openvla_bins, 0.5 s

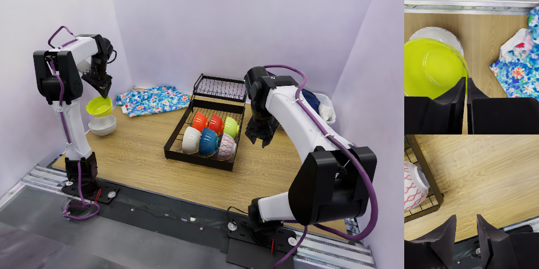R 188 21 685, 29 37 88, 83 37 -43, 29. L -446 -180 949, -44 54 72, 26 -69 67, 4. Camera 652, 0 -76 -65

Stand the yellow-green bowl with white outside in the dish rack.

128 128 128 128 128 128 91 170 124 118 175 176 100 0
